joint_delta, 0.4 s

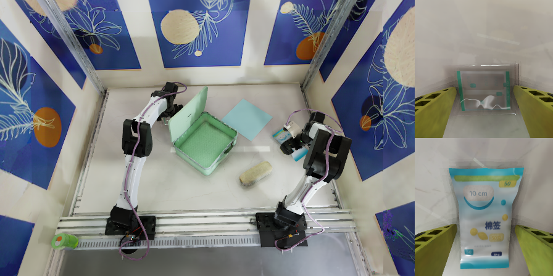R joints -25 108 64 -31 -15 -57, 360 -429 10, 32 13 -94, 55 -83 7, 93. L joints -16 148 130 -55 -8 -25, 552 175 7, 31 6 -95, 20 -98 1, 92. Camera -154 -23 971, 50 1 -86, -3 -100 -2

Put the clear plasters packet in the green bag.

R500502496485482491451 L501508497501503500495
